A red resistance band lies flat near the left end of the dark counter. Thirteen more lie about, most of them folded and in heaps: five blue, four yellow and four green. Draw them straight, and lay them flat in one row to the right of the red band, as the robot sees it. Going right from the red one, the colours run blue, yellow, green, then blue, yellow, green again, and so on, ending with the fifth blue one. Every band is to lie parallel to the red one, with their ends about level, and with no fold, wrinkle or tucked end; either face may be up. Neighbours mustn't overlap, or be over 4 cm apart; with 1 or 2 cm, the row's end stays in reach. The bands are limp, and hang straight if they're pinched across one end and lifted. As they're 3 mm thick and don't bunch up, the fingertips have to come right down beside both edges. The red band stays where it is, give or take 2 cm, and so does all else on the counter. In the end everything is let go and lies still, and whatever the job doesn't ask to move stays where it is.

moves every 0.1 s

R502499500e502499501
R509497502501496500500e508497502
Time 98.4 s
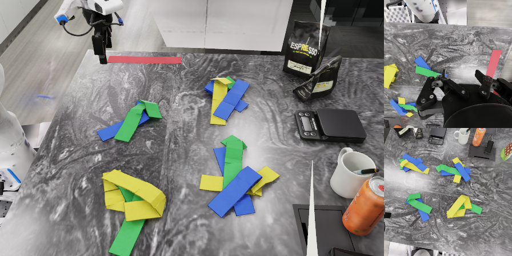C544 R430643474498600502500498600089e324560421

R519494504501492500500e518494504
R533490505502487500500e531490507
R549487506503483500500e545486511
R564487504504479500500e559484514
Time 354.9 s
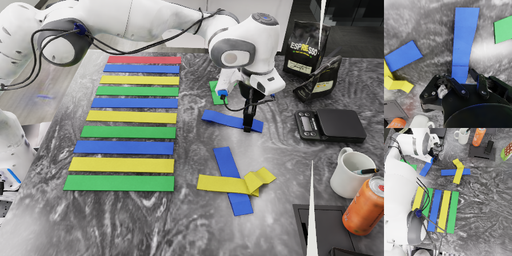C544 R544679434502600499527500596067e424595428

R498500502
R499499501
R499498500500500499460
R498498499500500500460
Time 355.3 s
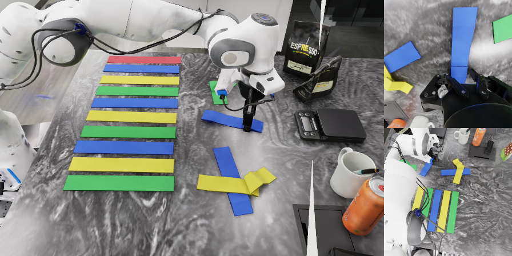C544 R544679434502600499527500596059e424595428

R498497499500500500460
R498497499500500500460
R498498499500500500460
R498498499500500500460
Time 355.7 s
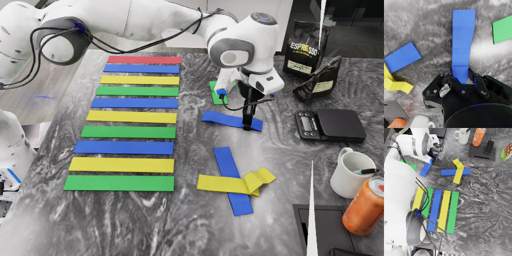C544 R544678434502600499528500596050e424594428

R499498499500500500460
hold
hold
hold
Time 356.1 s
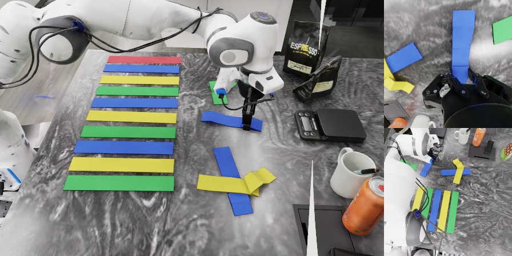C544 R544678434502600499528500596050e423593428

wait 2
R501496501
R500491501
R500480501
R500470501
R494455501
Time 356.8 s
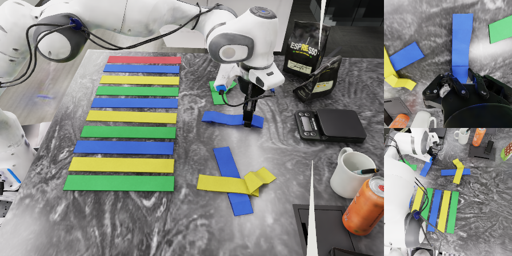C544 R544673434504600499528500596050e422592428

R489444502
R484434503500498501490
R481428503500496501490
R478426503500494501490
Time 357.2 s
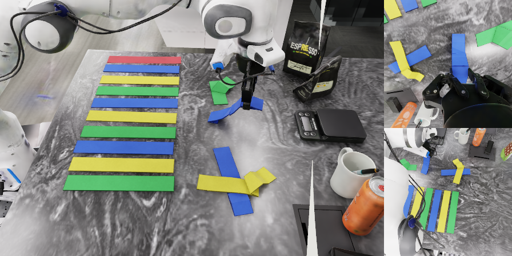C544 R540654435504600500527499596050e417585428

R478425502499493500490
R478426502499492499490
R478427501499491497490
R478431497499491497490
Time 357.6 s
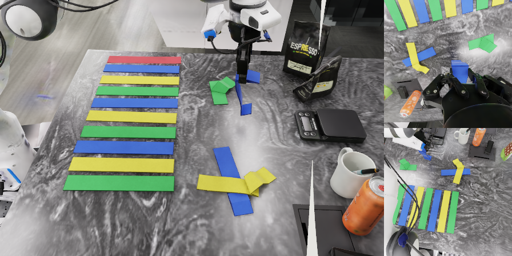C544 R534632436508600500521498598050e410578428

R478434492498491497490
R479441483498492498490
R480446475498492498490
R483454463497492498490
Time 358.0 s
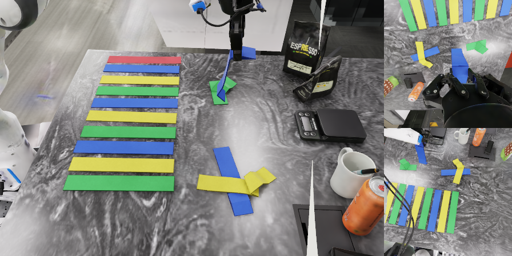C544 R529615435512599501515497599050e404572427

R485459455497491497490
R487467455497491498490
R488473459498491500490
R489482469498492501490
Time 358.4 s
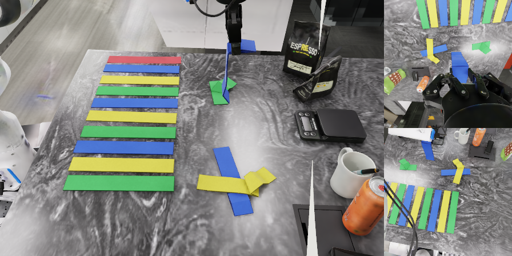C544 R525602421516599500508499600050e399568424

R492487478498492501490
R496492488499493501490
R497496494499495501490
R498498497500496501490
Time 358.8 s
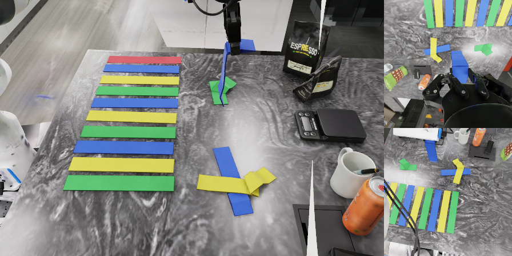C544 R523600417517599499503500600050e398567422

R499498498500497501490
R499499498
R499499498
R499499499
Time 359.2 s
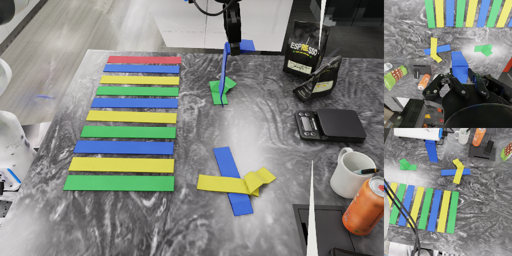C544 R523600416516599499502500600050e398567422

R499498500
R500498501
R501498501
R502499501
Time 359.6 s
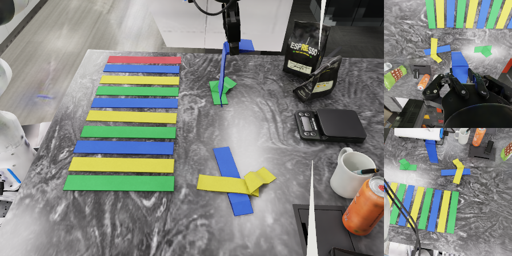C544 R522600416516599500501500600050e398567422

R502500501
R502501500
R502501500
R502501500
R502501500
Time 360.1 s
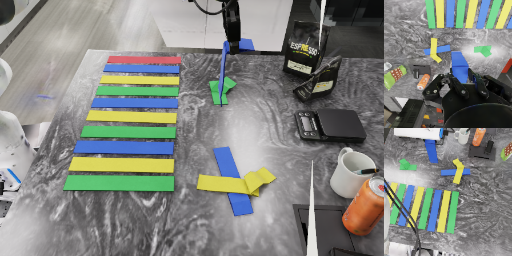C544 R522599416516599500501500600050e398567422

R502501500
hold
hold
hold
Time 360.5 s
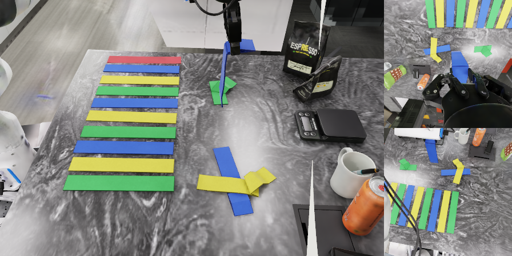C544 R523600416516599500501500600050e398568422

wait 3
R496502501
R493504503500500501490
R486516507
R480527511
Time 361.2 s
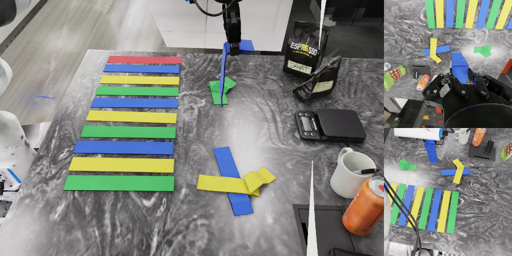C544 R522601417515599500500500600050e398567422

R473536514
R468540516499501500490
R466537515
R463537515
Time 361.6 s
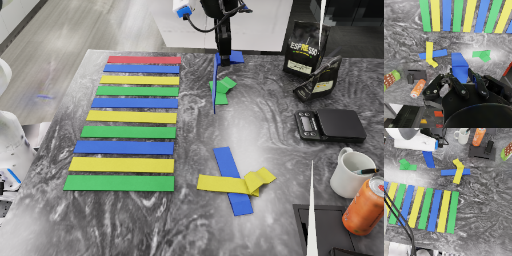C544 R518612422512599502499498600050e391563423

R462538514
R464536511498502499490
R465539510498502498490
R468542510498501498490
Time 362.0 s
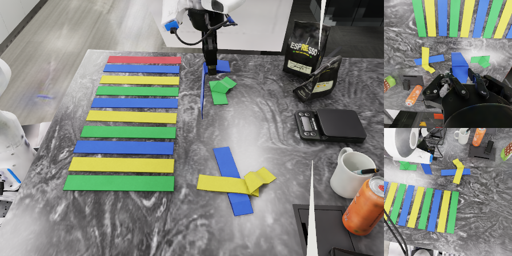C544 R511622427511599502500498600050e383560424

R473537507498501497490
R481540506498501497490
R489542505498502497490
R493537503498502497490
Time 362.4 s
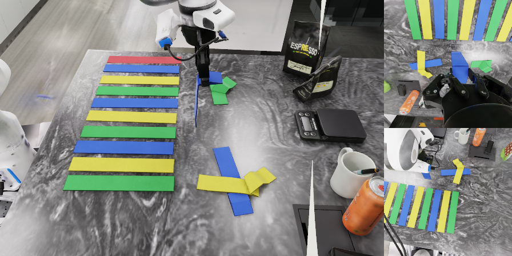C544 R507632429512599502500498600050e380559424

R507533501498501498490
R521528500498501498490
R523521499498501498490
R533515499498501498490
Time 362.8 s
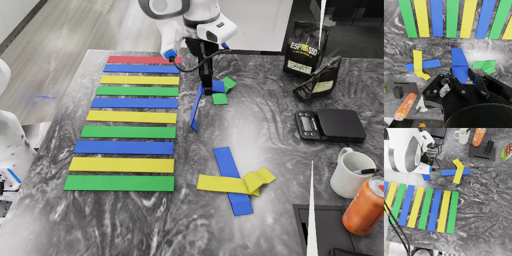C544 R511641430512599502500498600050e384560424

R542509499498501498490
R546504499498501498490
R550505498498501498490
R551508498
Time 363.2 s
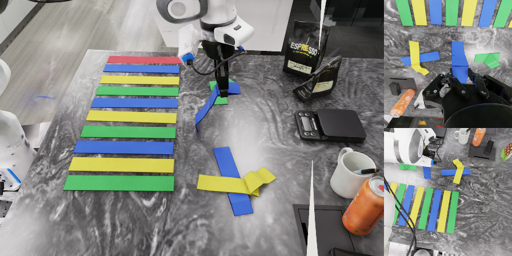C544 R523642431514599502500498600050e394565425

R547508497
R545516496
R543524496
R542529496
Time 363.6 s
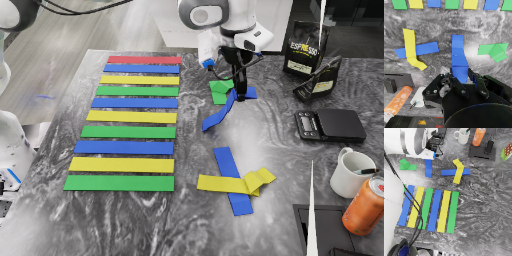C544 R535647431514599502500498600050e405573425

R540534496
R538536497
R537537497
R528527498
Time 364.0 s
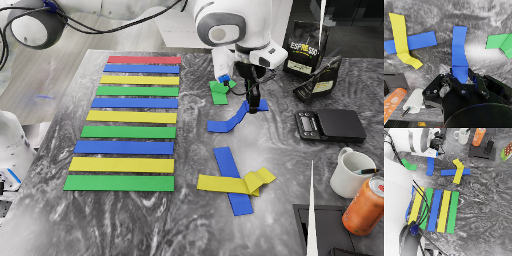C544 R544658430513599502500498600050e415583425

R528527498
R529528498
R531533498
R533538498498500498490
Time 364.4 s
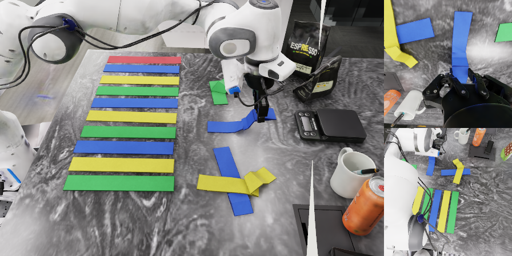C544 R552667430513599502501498600050e422592425

R534541498498500496490
R528531499498500496490
R525520499498500494490
R522511499498500494490
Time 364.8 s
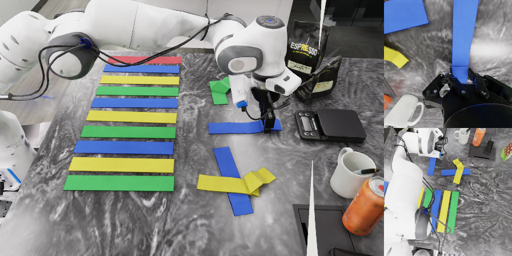C544 R558677430515599502501498600050e428602425

R517503499498500494490
R512499499498500495490
R509498500498500496490
R507499500498500497490
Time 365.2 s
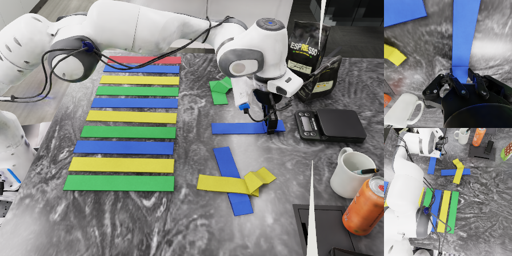C544 R560677429517598502501498600050e429604425

R506499500498500497517
R506500500498500497517
R504500500498500498517
R502500500497500499512
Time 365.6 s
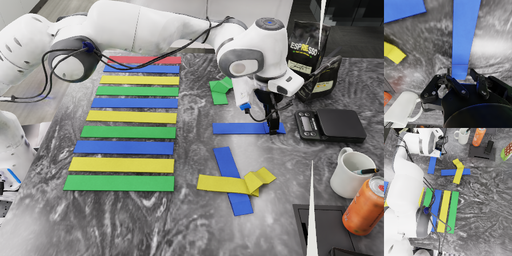C544 R561677429519598502501498600065e429604425

R500500500
R500498500
R497486500
R495473499
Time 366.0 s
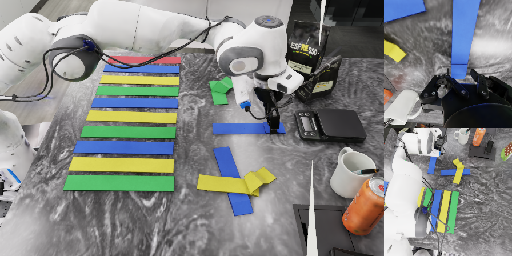C544 R562677430520598500500500600067e429604426

R482459498
R467448497
R456456498
R450469498500500504500
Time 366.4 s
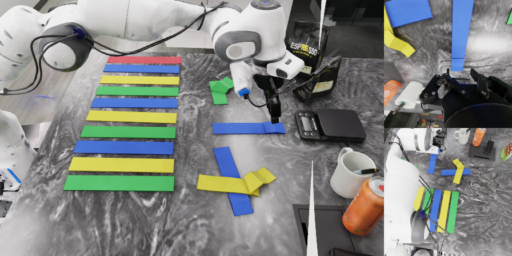C544 R560664430523597499500500600067e424596426

R451484498500500504500
R456494498500500504500
R462499498
R468499499
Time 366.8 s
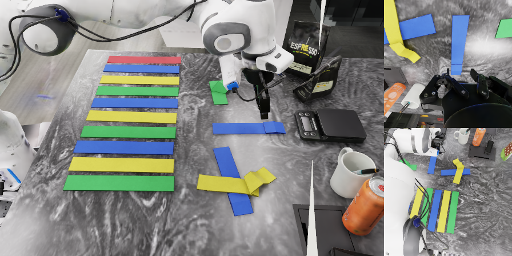C544 R551661430521598500500500600067e418586426

R472498499
R474496500
R475496500
R476495500
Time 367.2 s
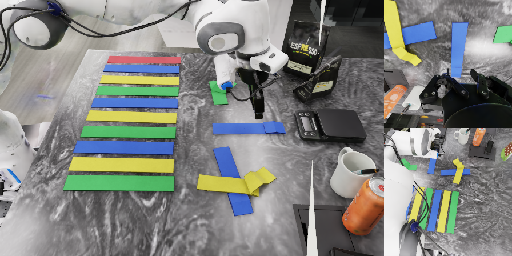C544 R548660430520598500500500600067e415582426

R479496500
R482497499
R485497499
R487498500
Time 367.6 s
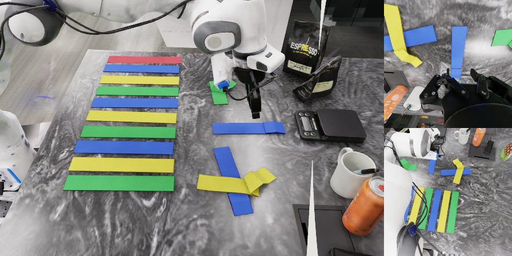C544 R546660430520598500500500600067e413580426

R488498500
R489498500
R490498500
R492498500
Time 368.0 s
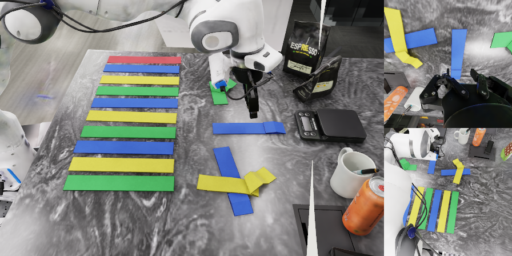C544 R544660429520598500500500600067e412579426

R495499500
hold
hold
R502501500
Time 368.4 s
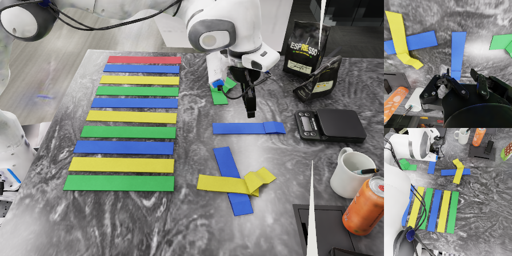C544 R542659429519598500500500600067e410577426

R503501500
R503501500
R503501500
R503501500
R503501500
R503501500
R503501500
R488502500500500503500e496496499
R456504499500500511500e483484498
R422505497500499519500e469473496
R412502497500498520500e463469496
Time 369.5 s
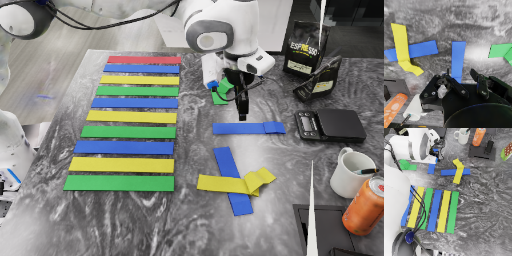C544 R533662429510600499501501600067e408576426

R430496499501498514500e467473496
R453493500501498508500
R471495501501498505500
R480497502501498504500
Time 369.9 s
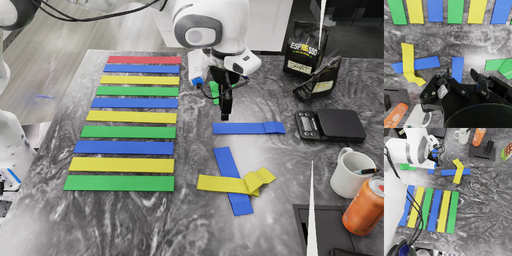C544 R522661428502600499501501600067e403571425

R484499502501498503500
R486498502501498503500
R489497501
R492496500
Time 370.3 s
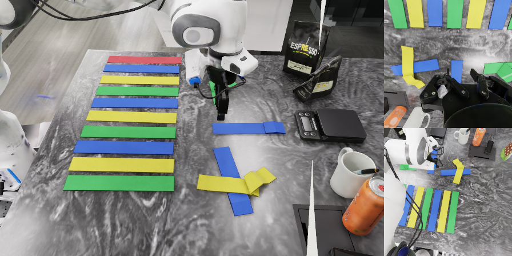C544 R519661429500600499500501600067e402570425

R496497499
hold
hold
R502501501
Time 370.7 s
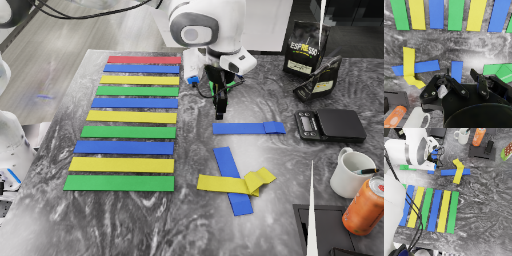C544 R518661429500600500499500600067e401569425

R502501501
R502501501
R502501501
R502501501
R502501501
R502501501
R502501501
R502516501
R503531501
R503534501
R504538501
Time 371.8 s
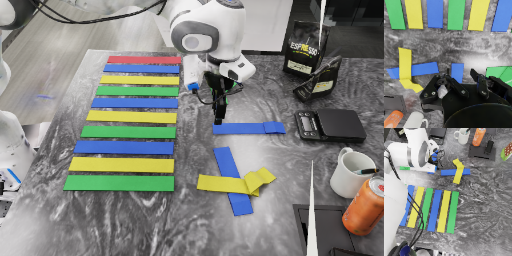C544 R518667429498600500499500600067e402571425

R505538501
R505531502
R504526501
R504517501
